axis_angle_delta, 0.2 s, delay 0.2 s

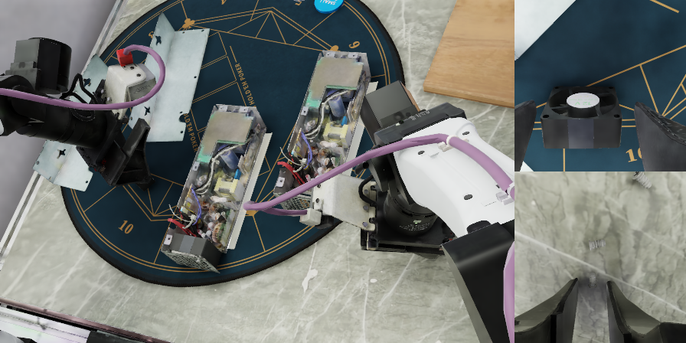R 260 -152 16, -3 25 -97, 100 9 -1, 21. L 349 283 51, 32 -30 -90, -64 -77 3, 77. Camera 5 -206 701, 42 36 -83, 19 -93 -31

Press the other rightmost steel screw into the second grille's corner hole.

right gripper: 2.0
left position: -0.1 0.1 0.4; rotation: 0.91 0.34 -0.22 2.0; gripper: 7.6
